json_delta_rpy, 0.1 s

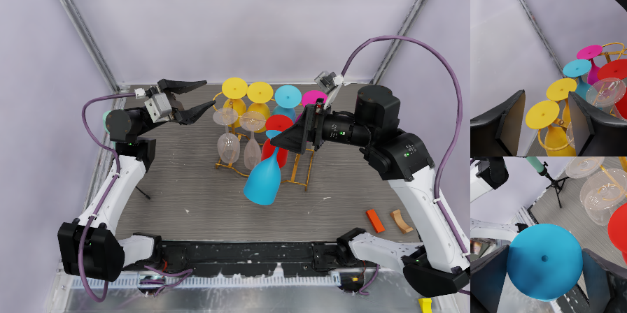R 193 -75 422, 39 89 -24, 66 -45 -59, 75. L 301 105 447, 26 -91 31, -79 -39 -47, 46. Camera -170 25 965, 50 2 -87, -1 -100 -2

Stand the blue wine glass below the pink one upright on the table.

{"right": {"position": {"x": 5.9, "y": 4.6, "z": 4.3}, "rotation": {"roll": 1.7, "pitch": 3.8, "yaw": 0.0}, "grip": 0.39}, "left": {"position": {"x": -0.6, "y": -6.2, "z": 0.6}, "rotation": {"roll": 0.5, "pitch": -3.9, "yaw": -1.1}, "grip": 0.52}}
